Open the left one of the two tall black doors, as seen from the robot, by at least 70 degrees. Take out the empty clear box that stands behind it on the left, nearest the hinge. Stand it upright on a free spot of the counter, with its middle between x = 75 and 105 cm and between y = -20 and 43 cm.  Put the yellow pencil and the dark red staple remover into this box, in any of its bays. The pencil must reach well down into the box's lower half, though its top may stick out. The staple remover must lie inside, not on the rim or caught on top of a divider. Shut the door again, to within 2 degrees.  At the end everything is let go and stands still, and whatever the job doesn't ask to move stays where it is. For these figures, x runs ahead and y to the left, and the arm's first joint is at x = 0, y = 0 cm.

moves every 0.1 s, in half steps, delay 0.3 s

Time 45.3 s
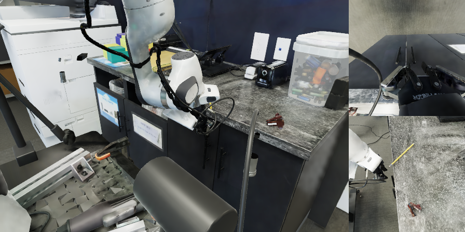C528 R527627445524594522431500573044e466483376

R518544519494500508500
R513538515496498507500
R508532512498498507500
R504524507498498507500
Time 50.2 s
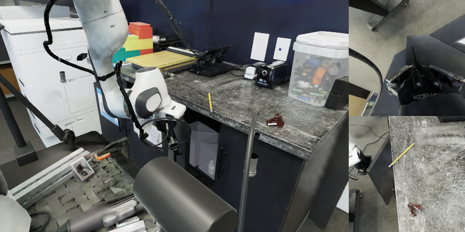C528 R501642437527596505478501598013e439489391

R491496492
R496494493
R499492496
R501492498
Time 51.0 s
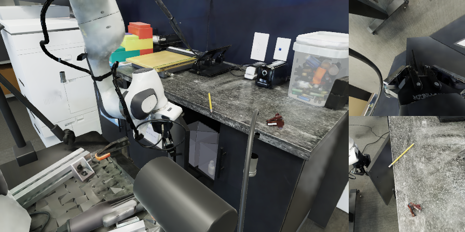C528 R497643436525597504480501598030e438488391

R495438497
R489398499501500502492
R482368501500502506492
R480350504496508514485
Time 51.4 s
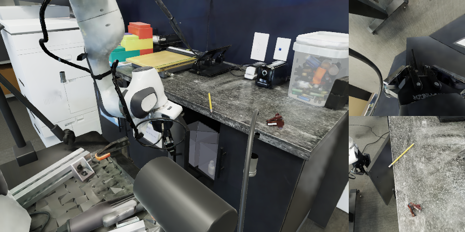C528 R498641436526597505481500598030e437486391

R479342506494512521492
R496346516495516525485
R514356525495518525492
R543402531496518520491
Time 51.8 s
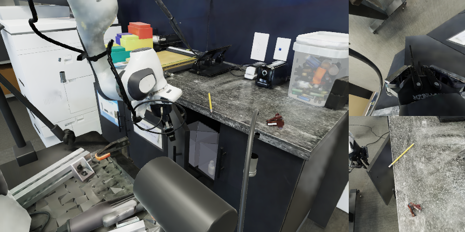C528 R497624438525597505483499598017e434474386

R566446538496516516500
R585486545496516514500
R571510535496512507500
R574528544496510507500
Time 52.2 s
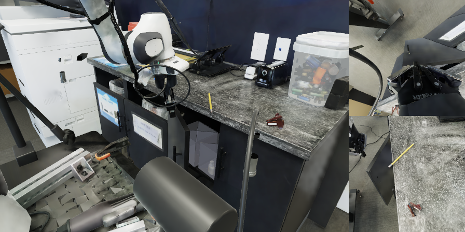C528 R499603442515599503491499600004e434460376

R576538552496510507500
R586542562497512509490
R577566562497516511497
R564590558497518511498
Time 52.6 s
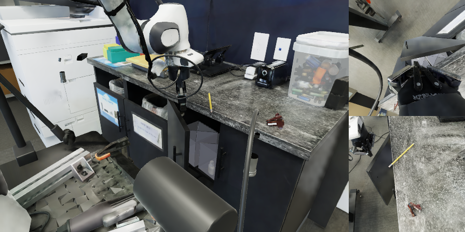C528 R509599445511599501498499600003e439462376

R547610553497520511500
R505610544499522511500
R470600538499524511500
R459576531500522508500
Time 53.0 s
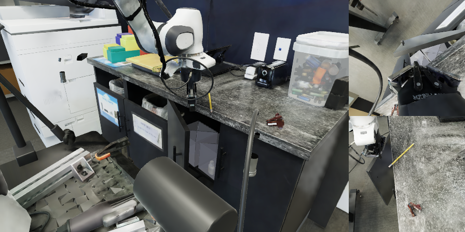C528 R517604451506600501505499600000e445471381

R442548524500522508500
R432526518502522506500
R428516511503522503500
R412512506504524505500
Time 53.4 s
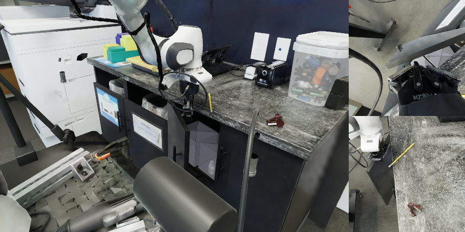C528 R513617454501600500515500599000e447480385

R398508502504528505500
R396504500504530507500
R393500505504532507500
R392498510504534507500
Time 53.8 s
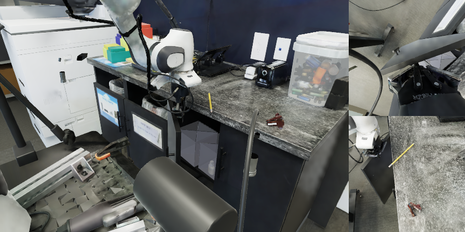C528 R503619457499600502524499597000e443480386

R400498514506534506500
R401498526506534506500
R404498534506536506500
R412498539506536505500
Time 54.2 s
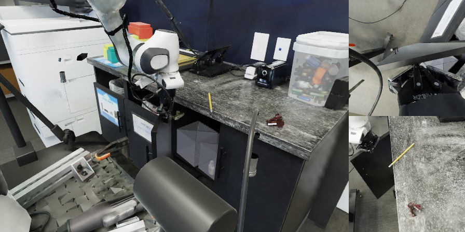C528 R489620458497600504538497593000e437476386

R418498548507534504500
R428498551507532504500
R438500550507530504500
R451500546507526502500
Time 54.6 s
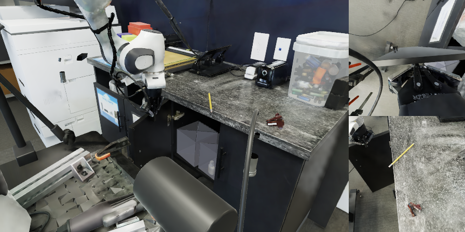C528 R476619462495600507552496585000e431474387

R467502537505520503500
R475504535505518503500
R483504534505516503500
R485506534504514501500
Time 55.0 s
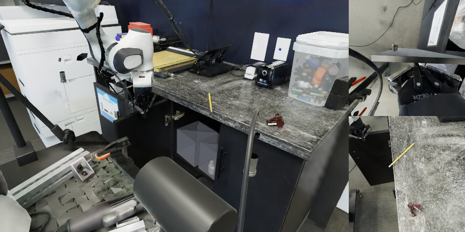C528 R466619467495599511562495578000e427474387

R488506535502514501500
R486508536502512501500
R486508538502512501500
R486510538502512501500
